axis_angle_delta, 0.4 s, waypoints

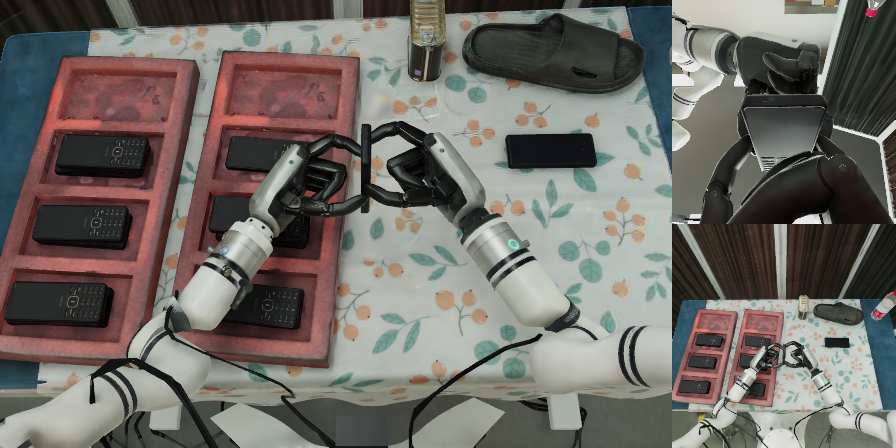R 413 -7 184, 0 85 53, 100 0 0, 54, tips -36 88 123, -51 132 138, -41 82 79, -53 83 61, -69 81 50. L 414 6 159, 1 -86 51, 100 1 0, 53, tips 35 86 122, 58 130 138, 53 77 89, 60 78 64, 75 77 52. Camera 1 -3 890, 43 5 -90, 2 -100 -4

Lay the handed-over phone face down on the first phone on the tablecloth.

right position: 0.0 -0.2 0.0; rotation: -0.91 -0.29 0.30 0.7; gripper: 4.0
left position: 0.0 0.1 0.0; rotation: 0.99 0.04 0.15 0.5; gripper: 7.5; thumb: 0.1 -0.2 0.2; index: 0.0 0.8 0.1
